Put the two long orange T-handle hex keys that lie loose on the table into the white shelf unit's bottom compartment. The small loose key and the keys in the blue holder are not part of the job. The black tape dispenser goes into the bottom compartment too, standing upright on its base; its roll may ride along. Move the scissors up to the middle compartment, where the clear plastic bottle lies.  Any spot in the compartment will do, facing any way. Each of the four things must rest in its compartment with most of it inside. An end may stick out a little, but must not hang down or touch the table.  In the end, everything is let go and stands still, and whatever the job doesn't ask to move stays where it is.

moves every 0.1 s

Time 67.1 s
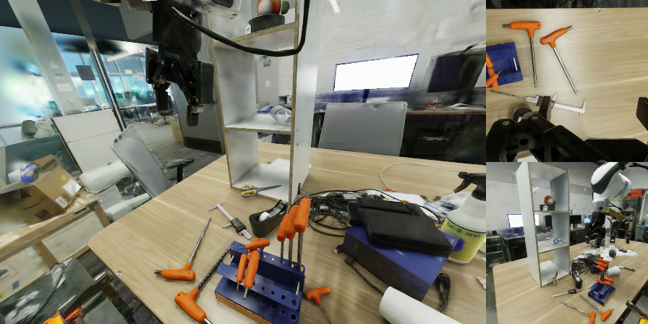C525 R461519329472596507422473556083e407425234

R503506508500504498462
R506513516500507496462
R510522526500512493464
R512528533500515491475
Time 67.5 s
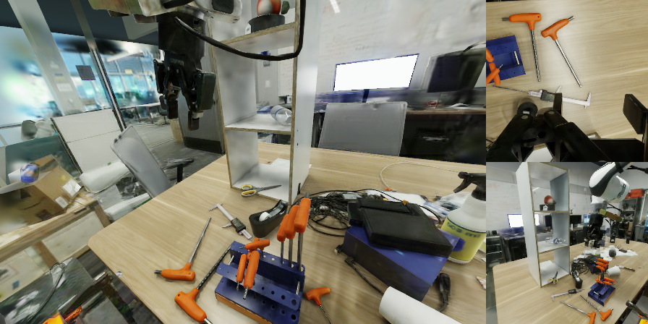C525 R463522334476597510425475561057e408425236

R513532536500517490484
R514533536500517490493
R516533535500517490500
R517533535500516490500
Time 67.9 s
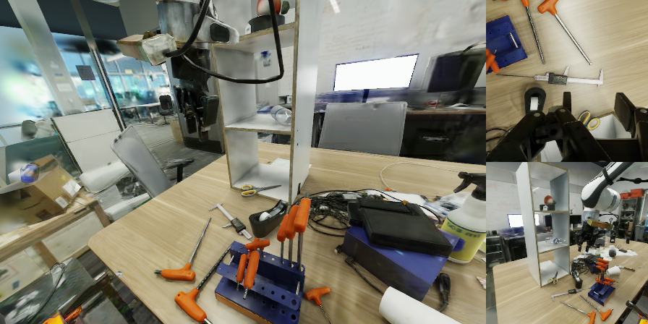C525 R467532345488598514434481573045e411424243

R518533534500516490500
R518533534500515490500
R519533535500515490500
R519532535500514490500
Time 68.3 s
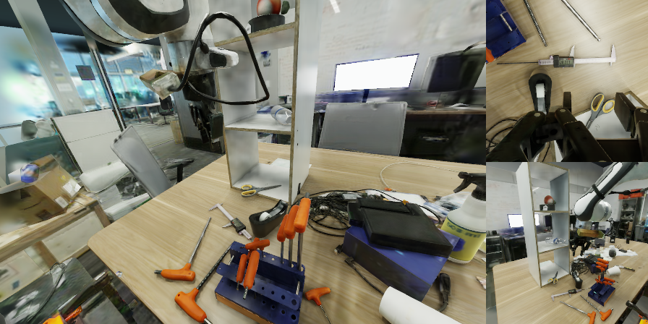C525 R471542354500599515444487582045e415425253

R520532537501514490500
R520532538501513491500
R520533539501512491500
R521533539501512492500
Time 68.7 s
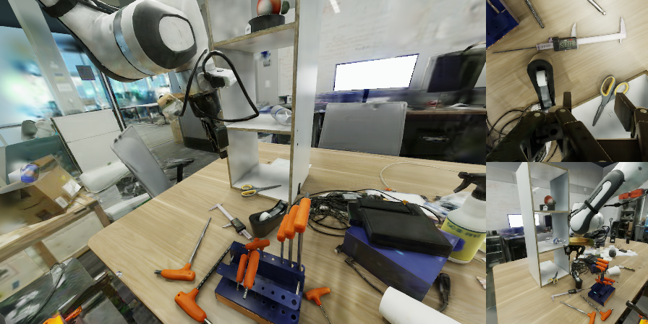C525 R476551363512598515453492588045e421428264

R520534540501511492500
R519534541502511492500
R519535541502510492500
R520536541502509492500
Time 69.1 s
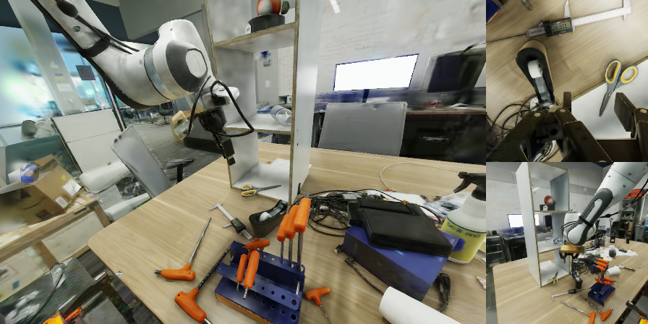C525 R480561373521597514462494592045e426433275

R521536540501509492500
R521536540501508491500
R521536540501507491500
R521536540502507491500
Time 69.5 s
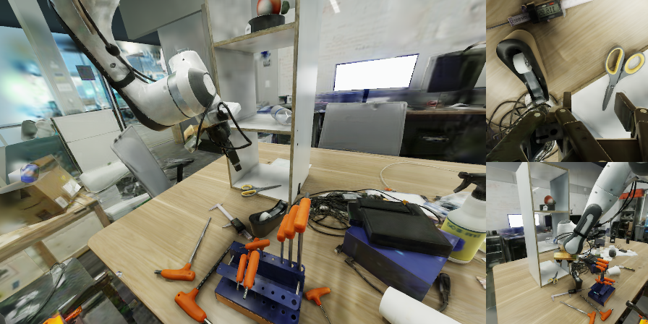C525 R485572382529595513469497595045e429441288

R522536540502506491500
R522537540502506491500
R522537539502505491500
R522537540502504491500
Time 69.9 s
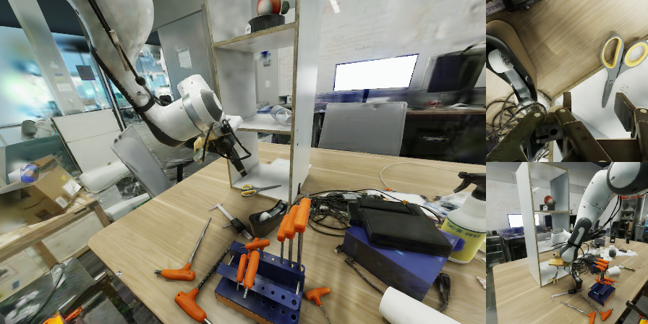C525 R489583391536592512474498597045e430451300

R523537540501504491500
R523537539501503491500
R523537539501503490500
R522536537501502490500
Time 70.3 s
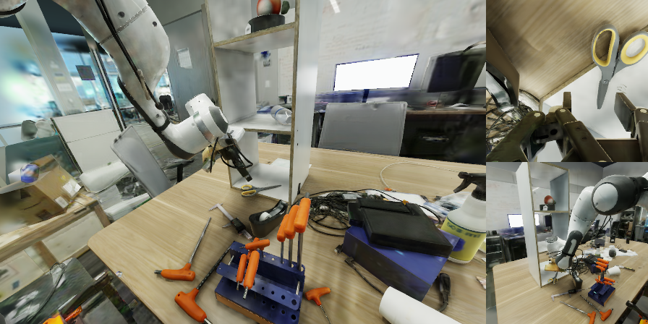C525 R494593400543590511477499597045e429464309

R521533534501502491500
R518527529501501492500
R516522525501501493500
R515517521500501494500
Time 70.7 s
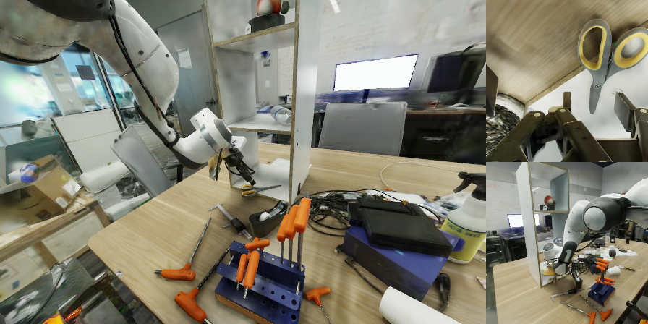C525 R498602406547587512478499598045e429475316

R513513519500501495500
R511510515500502495500
R510508512500502496500
R509507510499502496500
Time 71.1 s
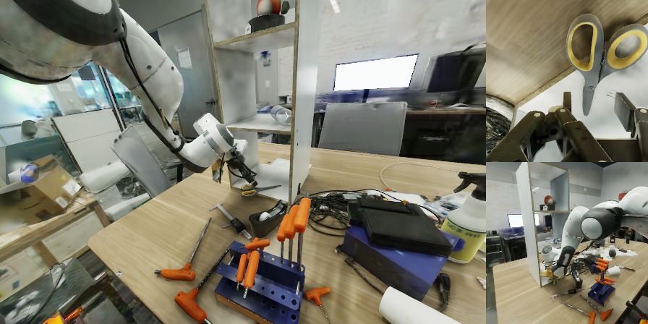C525 R500606410549586512478499598045e429481318

R508506509499502496500
R507506509499502496500
R507506508499502496500
R505504506499502497500
